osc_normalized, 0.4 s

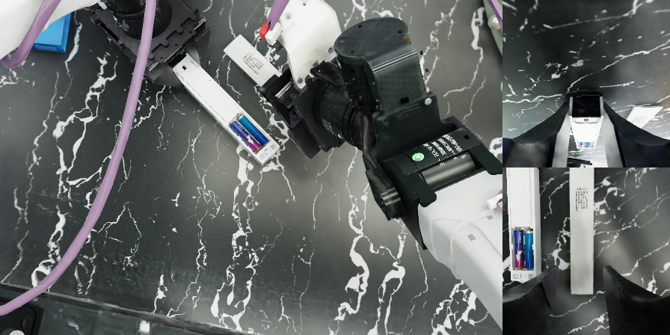R 325 -26 59, 38 59 -72, 84 -54 1, 46. L 338 115 15, -7 -11 -99, 84 -55 0, 28. Camera 143 -9 767, 13 3 -99, 22 -98 0

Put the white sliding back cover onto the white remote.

[0.008, 0.018, -0.088, 0.002, 0.003, 0.005, -0.01, 0.000, 0.000, 0.000, 0.000, 0.000, 0.000, 0.60]
